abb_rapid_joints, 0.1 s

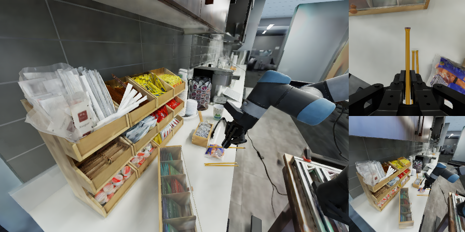R joints -199 -101 138 -140 -75 -48, 430 59 153, 30 17 -94, 51 -86 1, 6. Camera 418 536 504, 42 -77 -47, -87 -49 2
MoveAbsJ [-199.4,-101.3,137.6,-140.1,-74.8,-48.4], vmax, fine, tool0;
g_MoveTo 5.9;

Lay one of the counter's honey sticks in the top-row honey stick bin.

MoveAbsJ [-196.9,-102.2,131.7,-141.4,-72.3,-39.8], vmax, fine, tool0;
g_MoveTo 0.0;
